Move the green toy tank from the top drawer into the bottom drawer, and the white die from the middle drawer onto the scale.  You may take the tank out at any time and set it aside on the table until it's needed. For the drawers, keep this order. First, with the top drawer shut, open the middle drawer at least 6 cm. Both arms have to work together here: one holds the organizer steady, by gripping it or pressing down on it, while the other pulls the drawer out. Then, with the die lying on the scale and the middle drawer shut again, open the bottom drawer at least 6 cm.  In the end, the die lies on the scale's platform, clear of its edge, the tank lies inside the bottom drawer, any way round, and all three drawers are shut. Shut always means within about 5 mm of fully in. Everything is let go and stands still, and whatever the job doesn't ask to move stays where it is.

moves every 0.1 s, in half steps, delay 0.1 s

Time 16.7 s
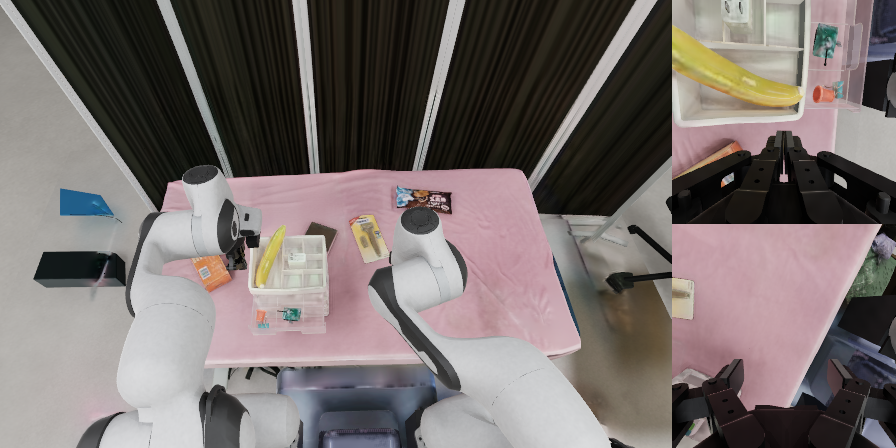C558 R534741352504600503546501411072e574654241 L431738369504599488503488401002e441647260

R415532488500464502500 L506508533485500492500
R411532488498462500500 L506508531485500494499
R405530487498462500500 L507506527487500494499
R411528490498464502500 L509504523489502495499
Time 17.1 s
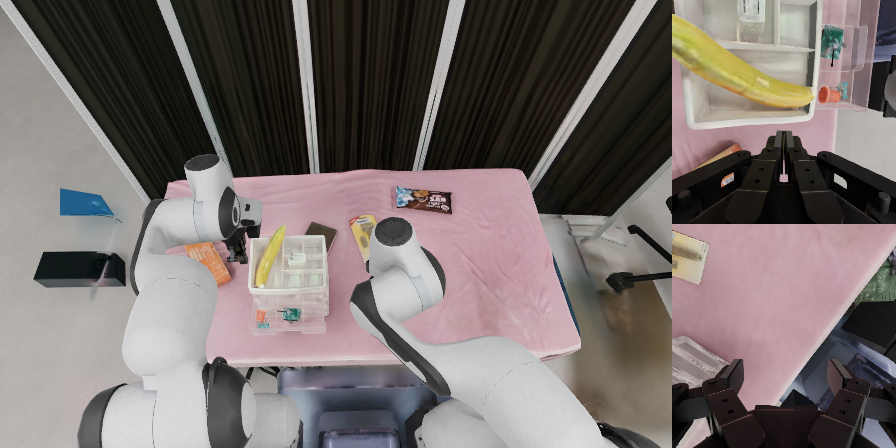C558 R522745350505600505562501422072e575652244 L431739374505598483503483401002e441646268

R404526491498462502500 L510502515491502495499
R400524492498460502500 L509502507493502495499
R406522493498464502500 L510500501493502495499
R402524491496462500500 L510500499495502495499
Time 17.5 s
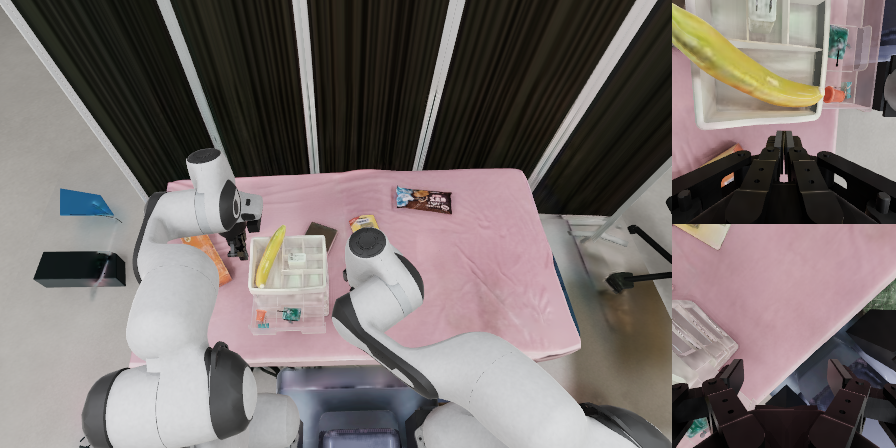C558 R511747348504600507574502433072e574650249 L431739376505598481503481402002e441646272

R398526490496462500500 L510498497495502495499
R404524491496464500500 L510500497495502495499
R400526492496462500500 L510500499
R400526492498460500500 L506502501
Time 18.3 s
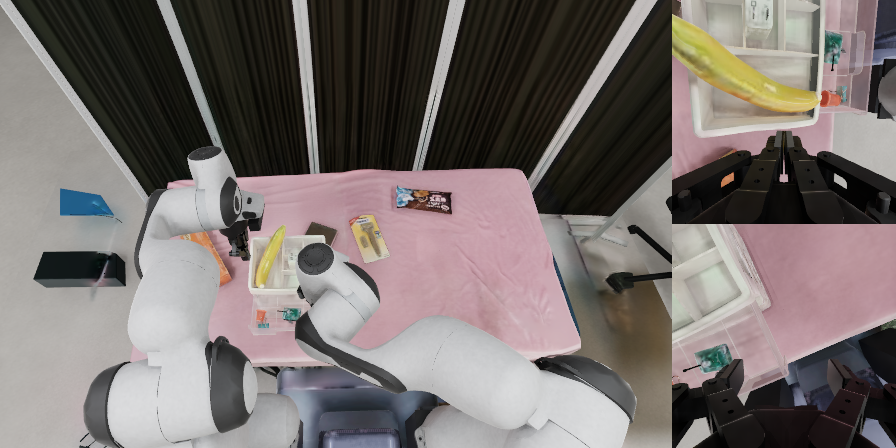C558 R483751343502600509594501465072e566647263 L433740376507597478501478402002e441646274

R407534499500462498500
R413540502500462498500
R421540503500466498500
R431544504498476498500
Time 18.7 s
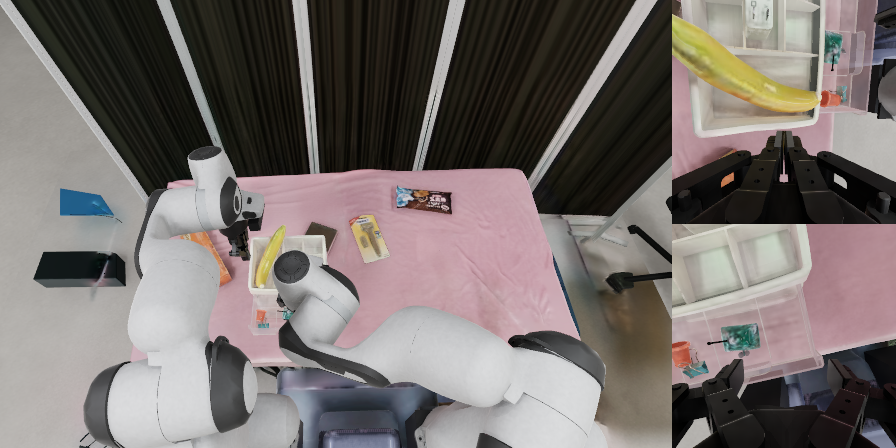C558 R472755342501599510598501482072e561646271 L433739376507597478501478402002e441646274

R443542507498486498500
R452540511498492498500
R459536509
R463532508
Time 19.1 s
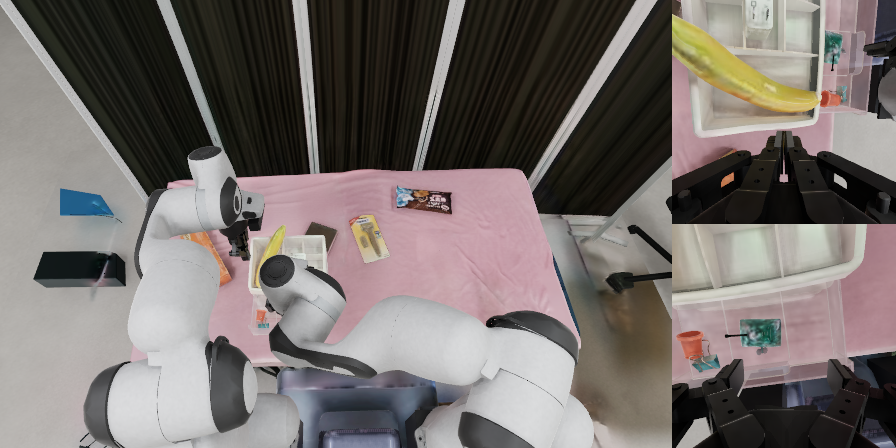C558 R466759343501600510599500488072e556646277 L433739376507597478501478402002e441646274

R467528506
R473522505
R477522505
R477522505
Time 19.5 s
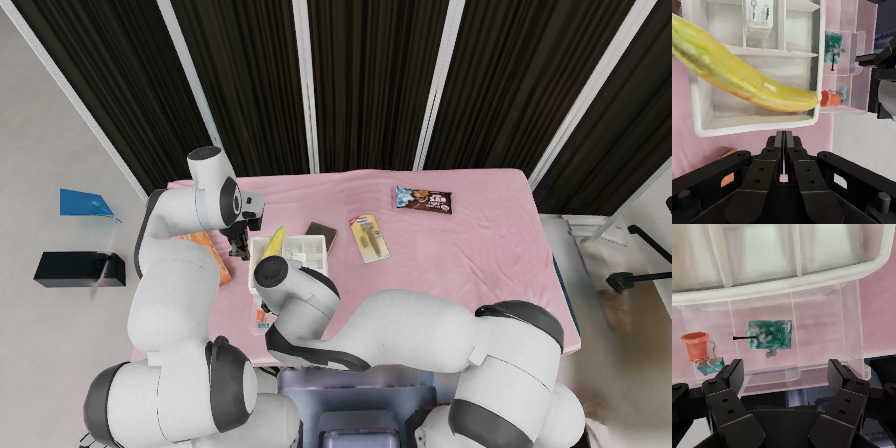C558 R463761343501600509599500489072e554647281 L432739376507597478501478402002e441646274

R477524505
R477522503
R481520504
R483516504
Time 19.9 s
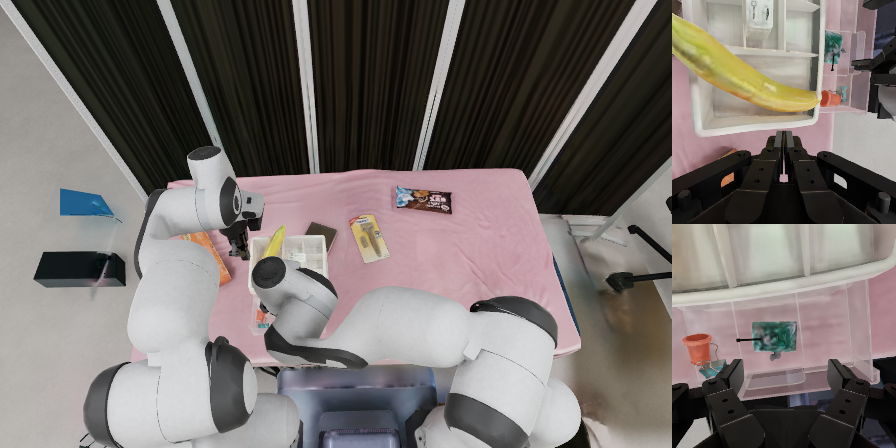C558 R462763344501600509599500489072e552647282 L432739376507597479501479402002e441646274

R486512502
R488510503
R488510503
R490510501
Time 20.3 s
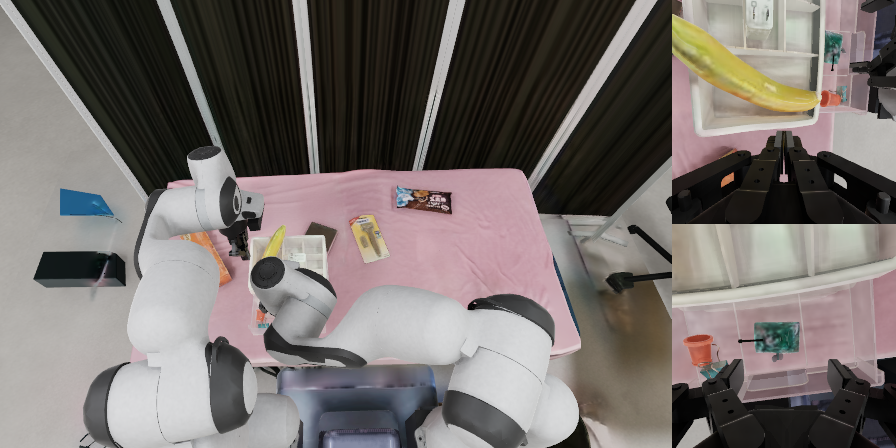C558 R461763344501600510599500489072e552647283 L433739376507597479501479402002e441646274

R492508501
R496506500
R498502500
hold
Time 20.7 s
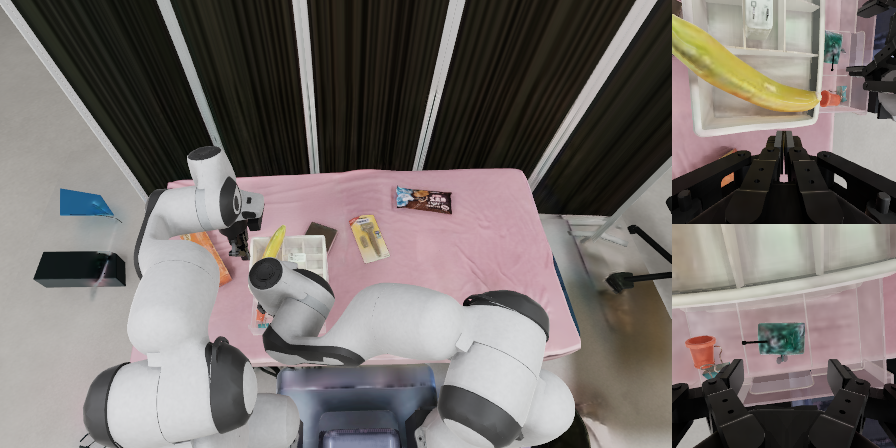C558 R460765344501600509599500488072e551648285 L433739376507597479501478402002e441646274

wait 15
R500508502
R498518504
R498530504
R496540504
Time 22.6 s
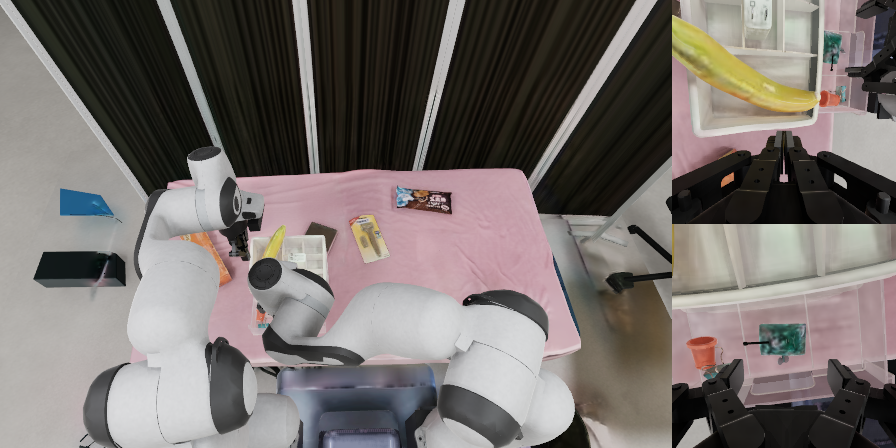C558 R460765344502599510599500489072e550648285 L433739375507597479501478402002e441646273

R496540502
R496542502
R496540502
R496538502
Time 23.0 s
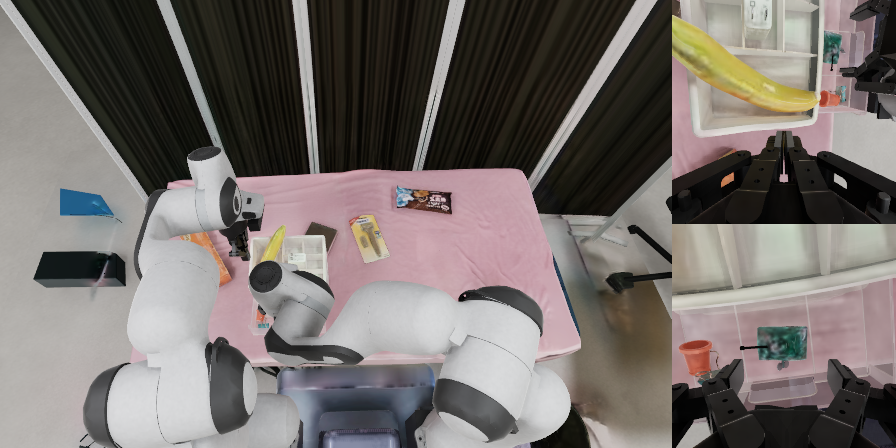C558 R460769345502599510599499489072e549648287 L433739375507597479501478402002e441646273

R496534502
R496534502
R496534502
R496532502
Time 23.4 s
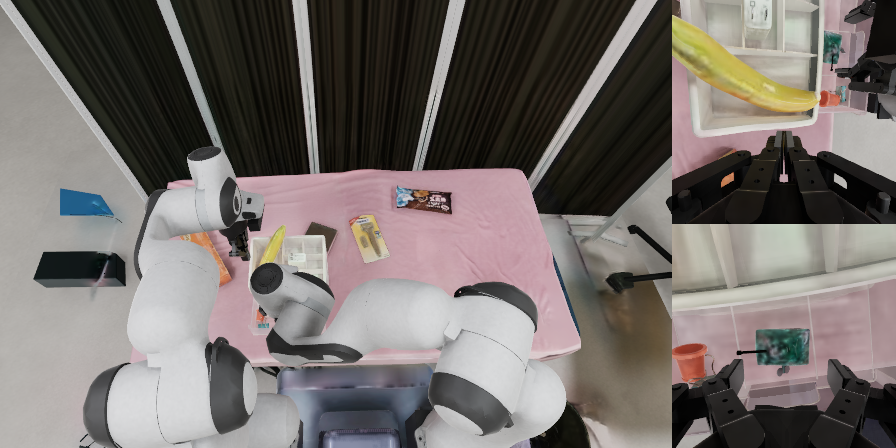C558 R460772345502599510599499489072e548649289 L433739375507597479501478402002e441646273

R496526500
R496520500
R496516500
R496514500
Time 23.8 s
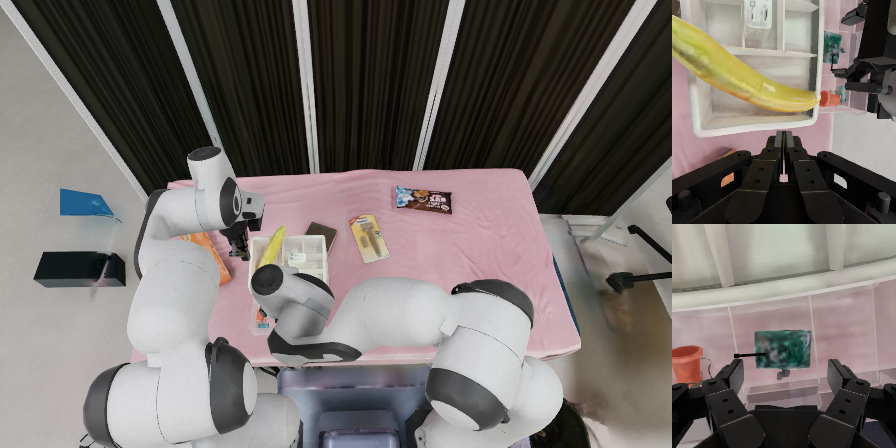C558 R460773345502599510599499489072e547649290 L433739375507597479501478402002e441646273

R496514500498500502460
R498514500498500502460
R500510500498500502460
R500506500498500502460
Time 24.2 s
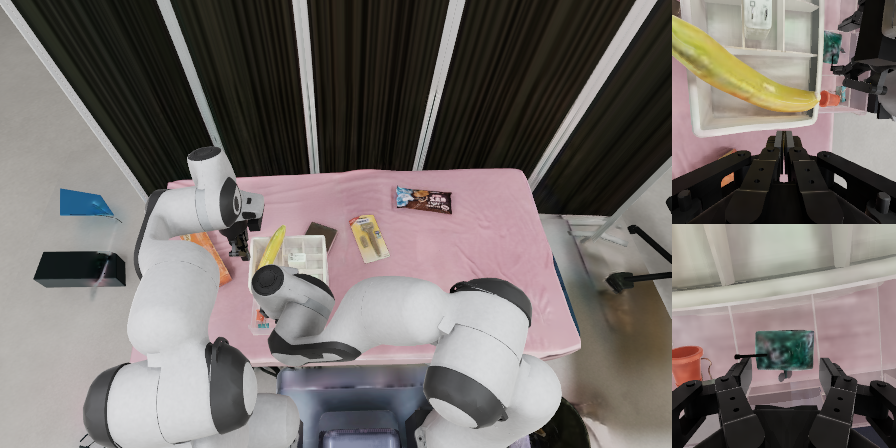C558 R460775345501600509599500488049e547650291 L433739375507597479501478402002e441646273

R500500500500500500460
R500500498500500500460
R500500498500500500460
R500500498500500500460
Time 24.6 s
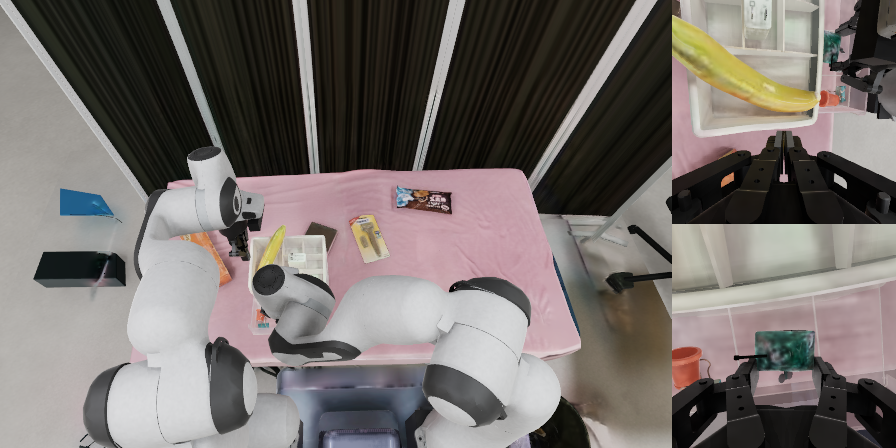C558 R460775345501600510599500488046e547650291 L433739375507597479501478402002e441646273

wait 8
R500484496
R500468496
R501438494
R503408494
R505396493
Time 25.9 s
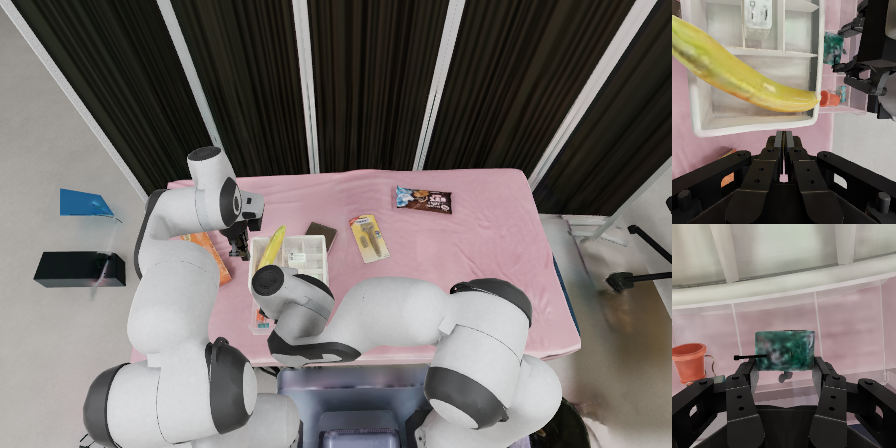C558 R459772344500600510599501488046e548649289 L433739375507597479501479402002e441646273

R527394495498502498490
R551400498
R555420498496502498490
R576446503498506498490
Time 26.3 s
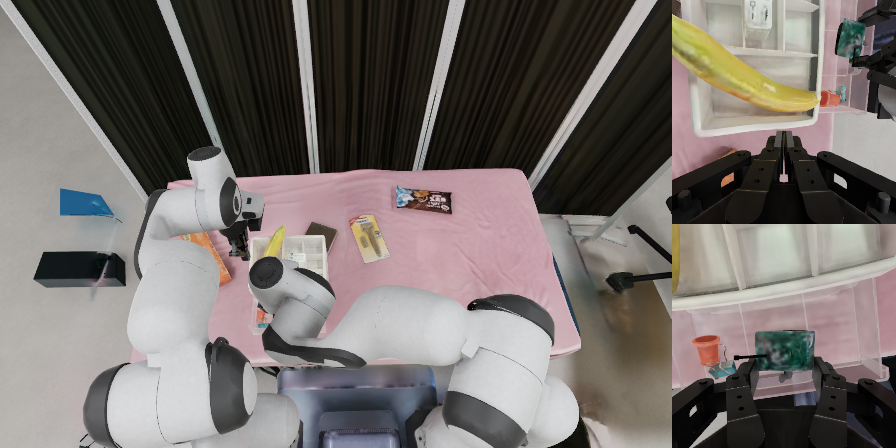C558 R462759344500599510599501486046e553647281 L433739375507597479501479402002e441646273

R594470505498508498490
R600484502496508498490
R608490503496508498490
R610488503498508500490
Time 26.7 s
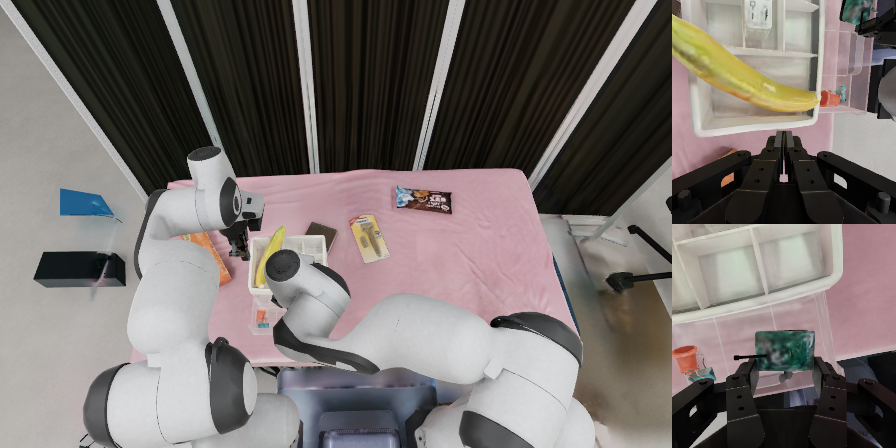C558 R473758346502600510598500481046e559646274 L433739375507597479501479402002e441646273

R602484502498508500490
R603484500500508502490
R605482500500508502490
R599484499500508502490
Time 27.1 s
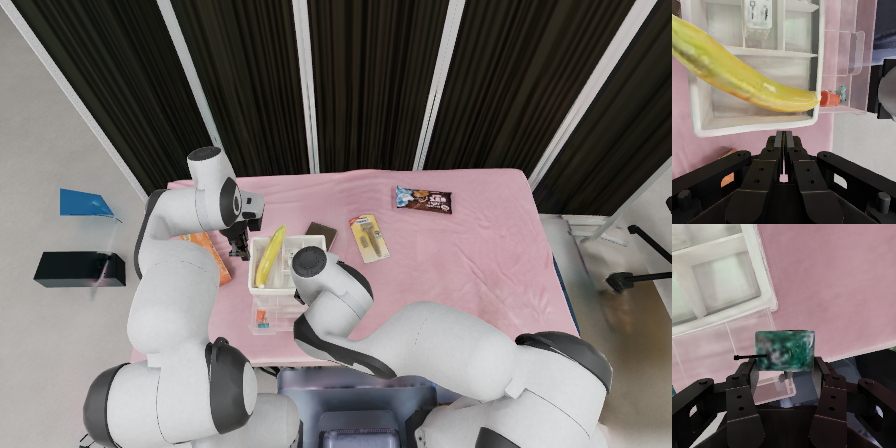C558 R487758347503599509597499475046e564646267 L433739375507597479501479402002e441646273

R598492501500508504490 L500508500
R598502501500510504490 L500516500
R590506503500510504490 L500520500
R574528507500506504490 L500528500
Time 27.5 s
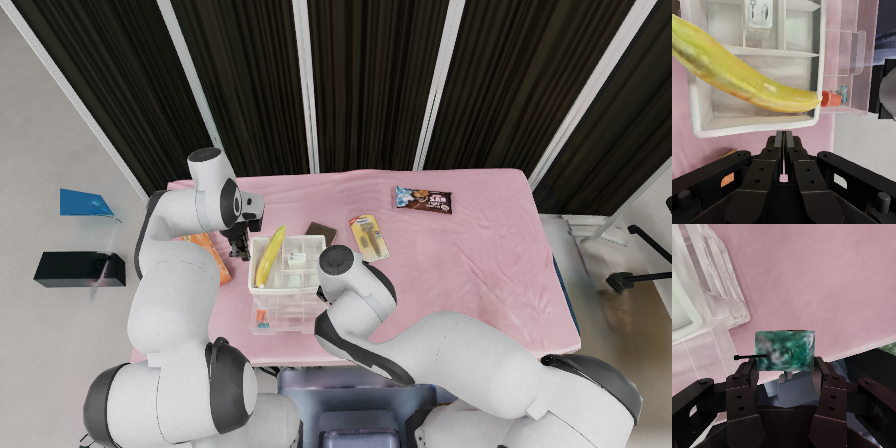C558 R501760348505599509595498469046e568647262 L433741375507598479501479402002e441646274

R559548509 L500534500
R545554511 L500534500
R529568513 L500532500
R514578518 L500528500
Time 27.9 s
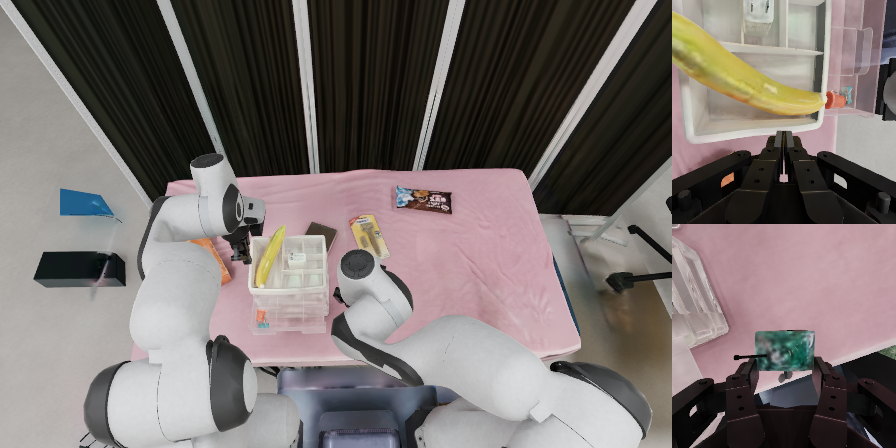C558 R509767349504599510594500467046e569647261 L433745375507598479502479402002e441646274

R504580519 L500524502
R499588522 L500520502
R495592524 L500516502
R493588523 L500514502
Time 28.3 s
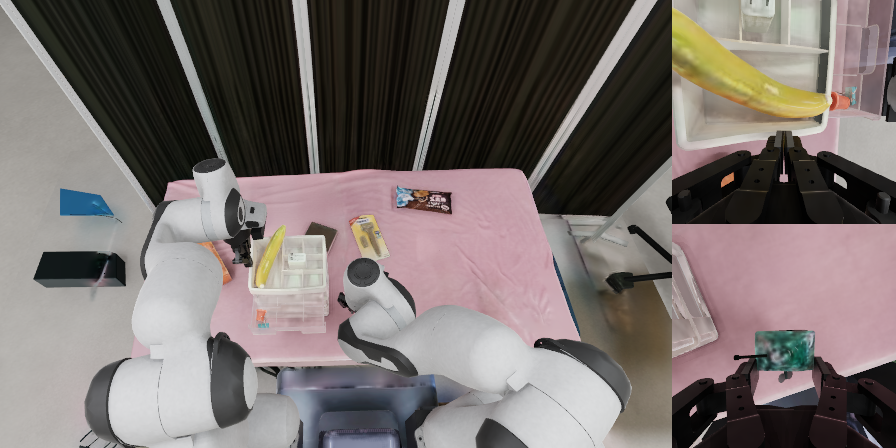C558 R510780351503599510595501468046e564646271 L433748375507598479502479402002e441646275

R491592523 L500514502
R489592523 L500514502
R487586525 L500514502
R487578525 L500516502
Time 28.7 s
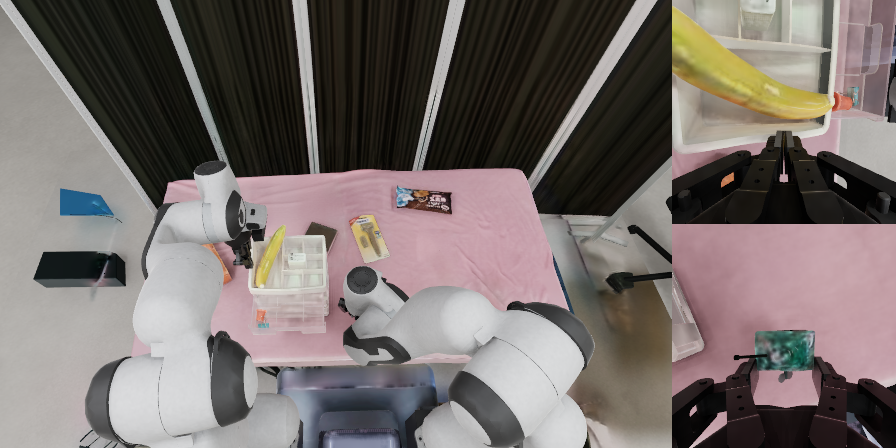C558 R510793352503599510595500469046e557647285 L433750375507598479502479402002e441646276

R485566526 L500516502
R485556528 L500516502
R487538529 L500512502
R491530529 L500512502
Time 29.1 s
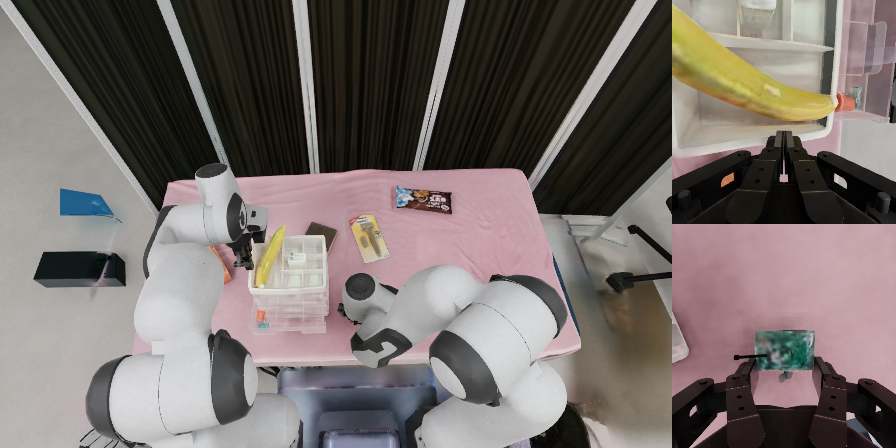C558 R509802352503600509595500469046e554649297 L433752374507598479502479402002e441646276

R495526530 L500512502
R497524530 L502514502
R497518528 L502514502
R495516526 L502514502
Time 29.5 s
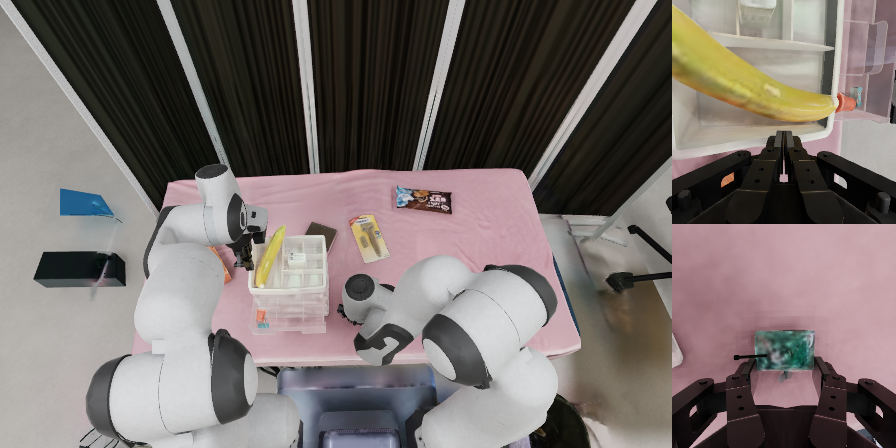C558 R509805353503600509595500469046e553651302 L433752374507598479502479402002e441646276

R493516523 L502514502
R493516523 L500514502
R493518523 L502514502
R493514523 L502514502
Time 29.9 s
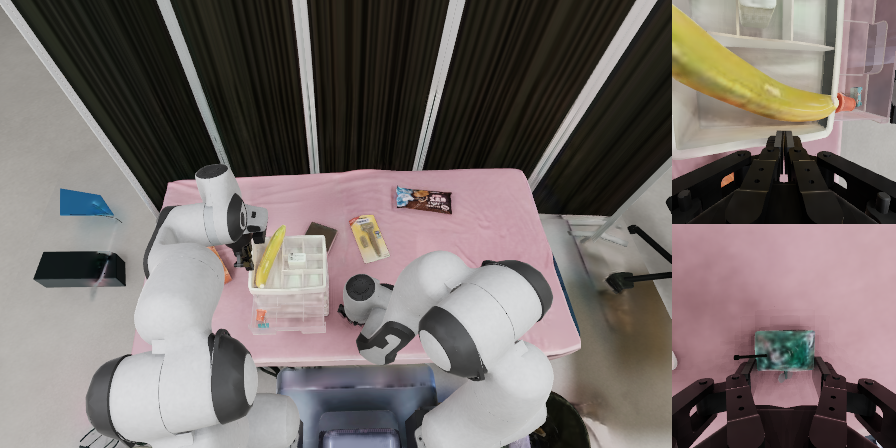C558 R509807353502600508595500469046e552652305 L433752374507598479502479402002e441646276

R493508523 L502514502
R493504523502502500520 L500514502
R493502523502502500520 L502514502
R493500521502502498520 L502514502
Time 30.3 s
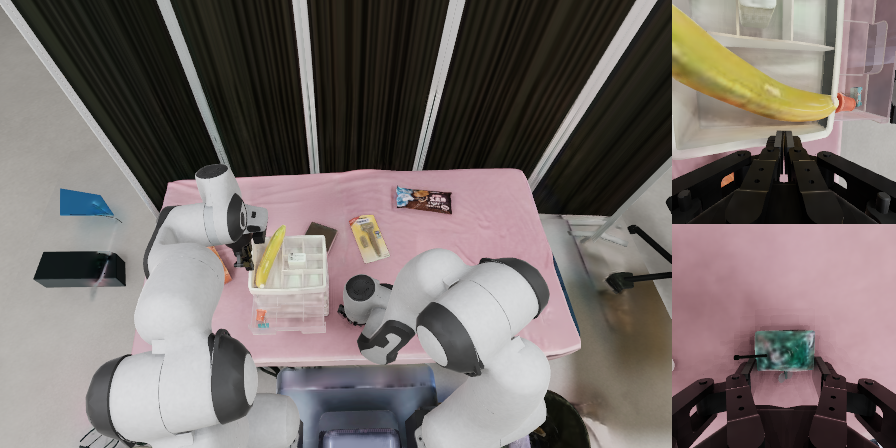C558 R509808353502600508595501468053e552653306 L433752374507598479502479402002e441646276

R495500522500502498513 L502514502
R496500518 L502514502
R499502512 L502514502
R501502506 L502514502
